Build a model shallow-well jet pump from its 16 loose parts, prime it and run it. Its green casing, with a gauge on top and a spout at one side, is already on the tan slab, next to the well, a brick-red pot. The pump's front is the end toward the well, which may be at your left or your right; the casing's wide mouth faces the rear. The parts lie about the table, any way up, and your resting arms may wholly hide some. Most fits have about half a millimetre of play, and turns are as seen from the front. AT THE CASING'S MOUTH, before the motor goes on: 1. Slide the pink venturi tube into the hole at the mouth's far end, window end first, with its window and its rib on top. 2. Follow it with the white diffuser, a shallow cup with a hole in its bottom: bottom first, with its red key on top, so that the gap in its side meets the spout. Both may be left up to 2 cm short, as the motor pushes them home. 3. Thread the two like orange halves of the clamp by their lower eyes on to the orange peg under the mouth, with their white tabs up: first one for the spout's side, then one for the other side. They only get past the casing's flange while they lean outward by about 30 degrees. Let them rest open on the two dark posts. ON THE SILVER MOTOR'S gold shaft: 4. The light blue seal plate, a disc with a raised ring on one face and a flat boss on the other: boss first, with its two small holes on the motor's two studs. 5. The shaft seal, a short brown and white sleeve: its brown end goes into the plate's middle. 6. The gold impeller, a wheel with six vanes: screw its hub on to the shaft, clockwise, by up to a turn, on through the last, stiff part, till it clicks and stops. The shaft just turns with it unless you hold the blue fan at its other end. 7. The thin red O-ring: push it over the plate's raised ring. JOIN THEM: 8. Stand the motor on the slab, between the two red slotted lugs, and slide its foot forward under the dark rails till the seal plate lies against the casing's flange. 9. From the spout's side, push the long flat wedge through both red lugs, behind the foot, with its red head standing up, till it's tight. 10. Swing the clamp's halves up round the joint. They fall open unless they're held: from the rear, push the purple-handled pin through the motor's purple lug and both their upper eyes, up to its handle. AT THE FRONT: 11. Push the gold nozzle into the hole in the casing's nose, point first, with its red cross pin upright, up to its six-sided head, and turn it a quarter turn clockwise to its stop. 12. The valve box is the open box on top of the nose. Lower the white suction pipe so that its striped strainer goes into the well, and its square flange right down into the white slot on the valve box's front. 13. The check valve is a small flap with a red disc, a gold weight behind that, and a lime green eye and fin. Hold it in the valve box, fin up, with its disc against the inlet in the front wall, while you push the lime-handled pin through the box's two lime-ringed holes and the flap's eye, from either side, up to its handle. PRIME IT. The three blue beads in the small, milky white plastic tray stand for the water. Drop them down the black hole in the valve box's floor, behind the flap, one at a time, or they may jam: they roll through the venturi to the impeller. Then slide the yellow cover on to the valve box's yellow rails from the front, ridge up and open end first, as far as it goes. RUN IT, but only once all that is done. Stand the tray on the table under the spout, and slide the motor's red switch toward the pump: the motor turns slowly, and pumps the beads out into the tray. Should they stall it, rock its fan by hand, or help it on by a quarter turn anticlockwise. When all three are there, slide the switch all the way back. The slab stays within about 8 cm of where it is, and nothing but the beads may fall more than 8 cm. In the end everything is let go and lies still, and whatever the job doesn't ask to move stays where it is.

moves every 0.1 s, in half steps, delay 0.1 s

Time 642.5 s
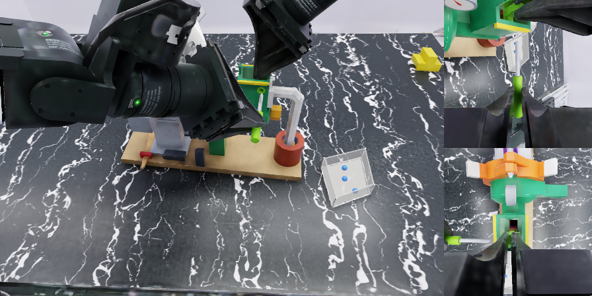C548 R510573354431572509516502599006 L511576333563552558570429489011

R508490499508500503495 L497506516500494500490
R508490499506500502495 L497506512498494500490
R508490499 L495506512498494500490
R508490499 L495506512498494502490
R508490499 L495506510498494500490
R508490499 L495504508
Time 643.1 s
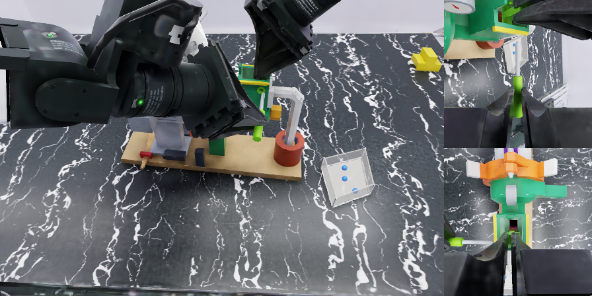C548 R510573354431571510516501599006 L511577334562552558570429489011

R508490499 L498502506
R506490498 L498500506
R504492498 L498502504
R500494496
R500494498
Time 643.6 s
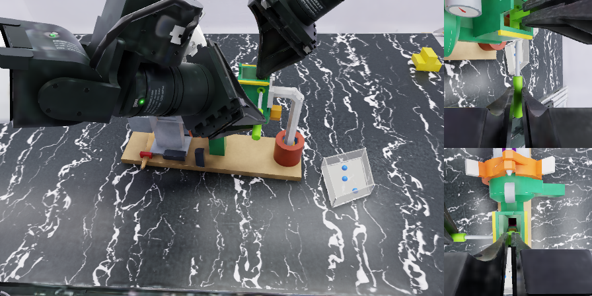C548 R511572354430571511516500599006 L511577335561552559570429491011

R500494498
R500494498
R500496498
R500496498
hold
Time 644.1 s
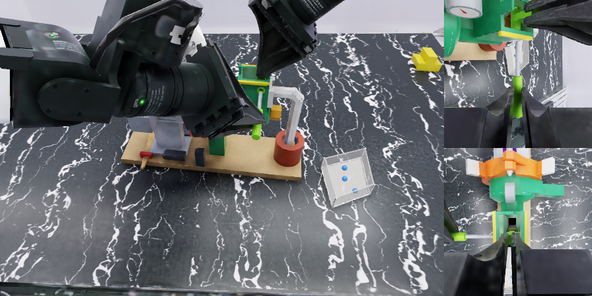C548 R511572354430571512516499599006 L511577335561552560570429491011

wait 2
L500500502
R500498498
R498498496 L502500506
R498498496 L502498506
R498498496 L502498506
R498496496 L504496506
R498498496 L504494506
R498498496 L505492508
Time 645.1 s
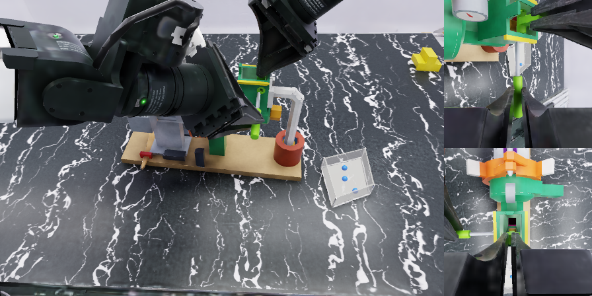C548 R511571354430571512516499599006 L511578336560553560570429492011

L506492506
L506490506
L504488506
L504486506
L503486508
L504486506
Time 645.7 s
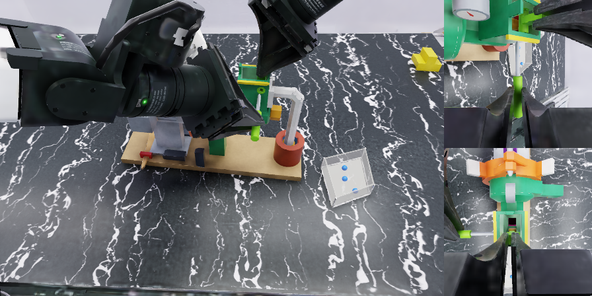C548 R511571354430571512516499599006 L511579336561554559570429492011

L504486506
L504486506
L504486506
L504486506
L504486506
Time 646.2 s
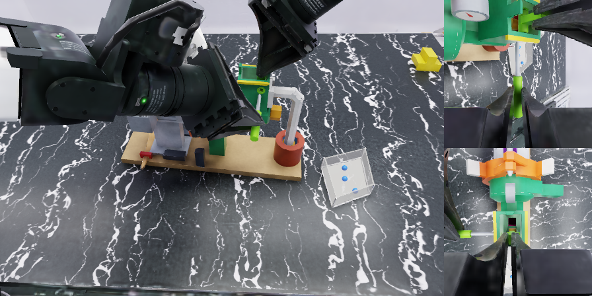C548 R511571354430571512516499599006 L511579336561554558571430491010

L504486506
L504488506
L502488506
L502488506
L502488506
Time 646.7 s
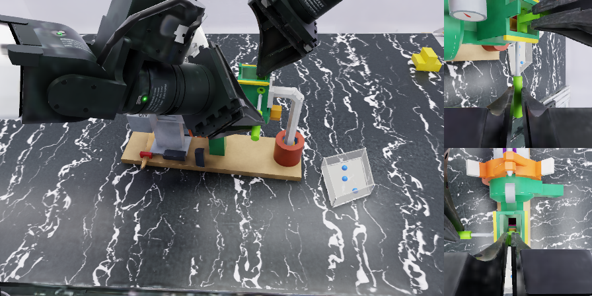C548 R511571354430571512516499599006 L511579336561554558571430491010

L502490506
L502490506
L502490506
L502490506
L502490506
L502490506
L502490506
L502490506
L502492506
L502492506
L502492506
L502492504
L502490504
L502490504
L502490504
L502488504
L502488504504498498491
R500502500 L502488504
L502488504
L502488504
L502488504506498498491
L502488504506498498491
L502486504506498498491
L502486504506498498491
L502486504506498498491
L500486504506498498491
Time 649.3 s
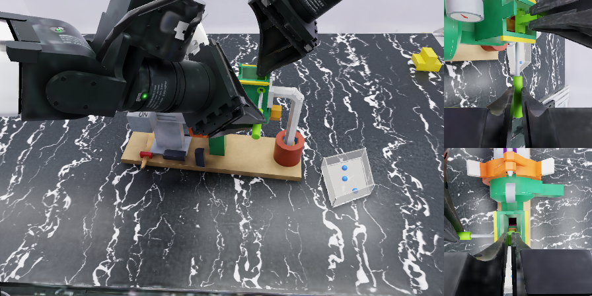C548 R511571354431571512516499599006 L511578336561554558571430491010

L500488504506498498491
L500488504506498498491
L500488504506498498491
L500488504506498498491
L500488504506498498491
L500488504506498498491
L500488504506498498491
L500488504506498498491
L500488504506498498491
L500488504506498498491
L500488504506498498491
L500488506506498498491
L500488506506498498491
L498488506506498498491
L498486506504498496491
R500504500 L497486508504496496491
L498486506504496496491
R500504500 L497486508504496496491
L495486508504496496491
L495486508504496496491
L495486508504496496491
L495486508504498496491
L495486508504496496491
L495486508504496496491
L495486508504496496491
L495486508504496496491
L496486506504498496491
L496486506504498498491
L495486508504496498491
L495486508504496498491
L495486508504496496491
L498494498
L498494496
L498496496
L498496496
L498496496
L498496496
L498496496
L500496496
L500498496
L500498496
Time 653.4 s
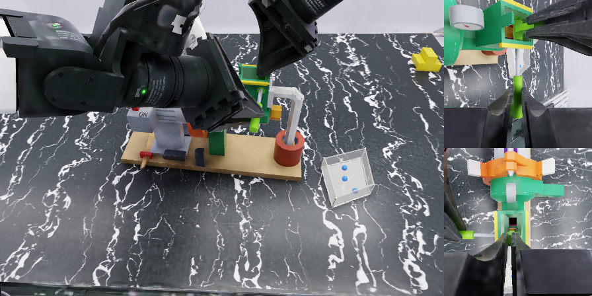C548 R511571353430571512516499599006 L511576338560553560570430491010

hold
L502500496
L502500496
L502500496
L504502496
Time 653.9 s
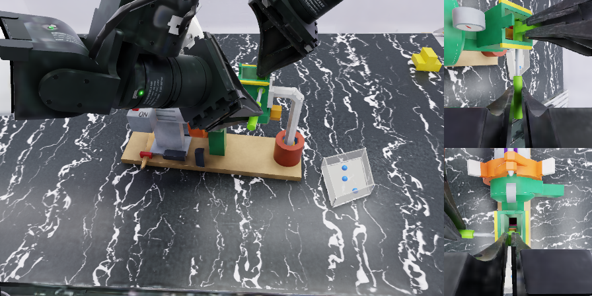C548 R511571353430571512516499599006 L510576338560551561570429491010

L504504496
L504504496
L506504496
L506504498
R500502500 L508504501
L508506503
L508506505
L510506505
L509506509
L509506511
L511506513
L511506515
L511506517
L511506517
L511506517
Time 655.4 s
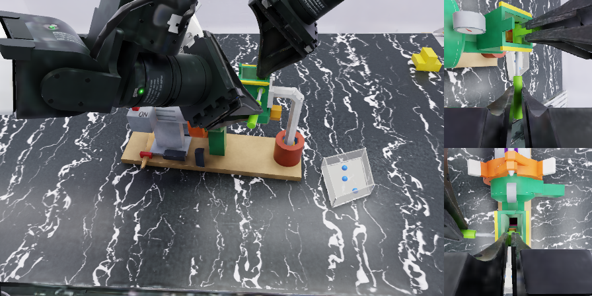C548 R511571353430571512516499599006 L510576339560551561570429491010

L511504517
L511504519
L511504519
L511504517
L511504515
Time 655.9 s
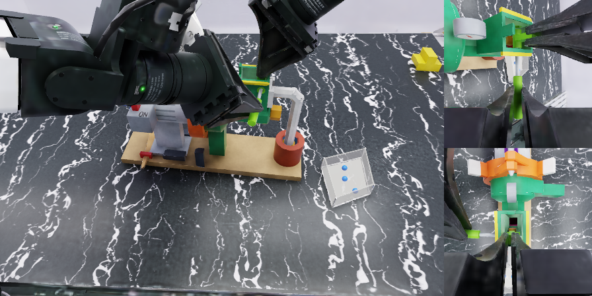C548 R511571353430571512516499599006 L510576340561551561569428491010

L511504513
L511504513
L511504513
L511504513
L511504513
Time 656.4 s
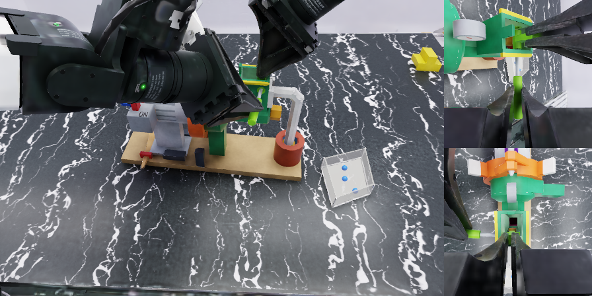C548 R511571353430571512516499599006 L511576340561551561570429490010

L511504513
L511504513
L511504513
L511504513
L511504513
L511504513
L511504513
L511504513
L511506513
L511506513
L511506513
L511506513
L513508513
L513508513
L513508515
L513508515
L513508515
L513508513
L513508513
L513508513
L513508513
L513508513
L513508513
L513508513
L513508513
L513508513
L511508513
L511508513
L511508513
L513508509500504502490
L514508505
L514508503
L514508501
L514508499
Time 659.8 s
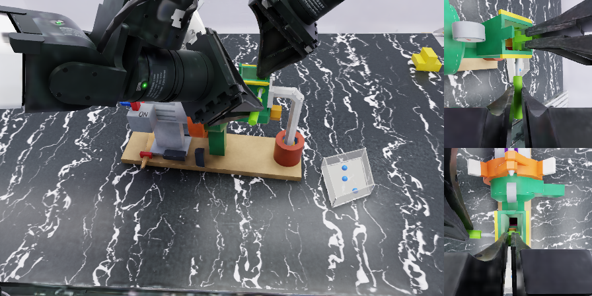C548 R511571353430571512516499599006 L511576340561552561570429490010

L512508499
L512508497
L510508497
L510508497
L510508499
L510508499
L510508499
L510508499
L510508499
L508508499
L508506497
L508506497
L508508497
L508508497
L508508497
L508506497
L508506497
L508506497500502500490
L508506497502500500490
L506506496
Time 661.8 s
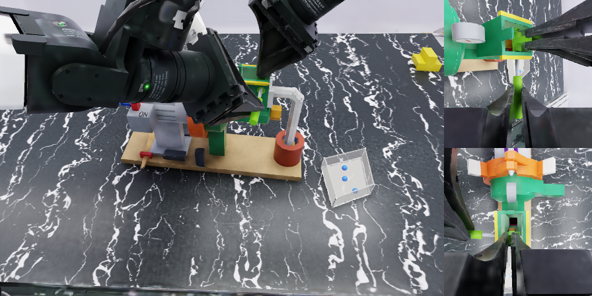C548 R511571353430571512516499599006 L511576341560551562570430490010

L506506496502498498491
L504506494
L504506494502498498490
L505504492
L503504492504498496491
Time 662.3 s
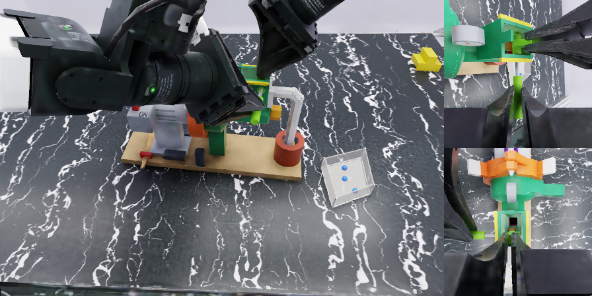C548 R511571353430571512516499599006 L511576341558550564571430490010

L503504492
L503504492504498496490
L501502490
L501502492504498496490
L501502492
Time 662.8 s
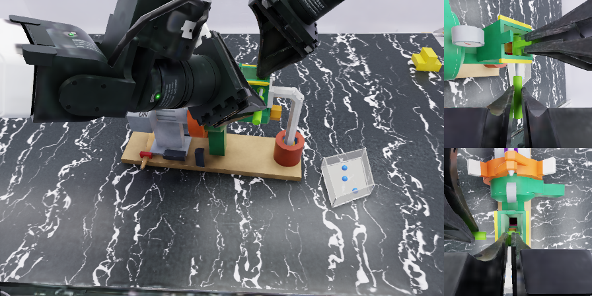C548 R511571353430571512516499599006 L512577342556548567571431490010

L501502492504498496490
L499502490504498496490
L499502490504496496490
L499500490504498496491
L499500490
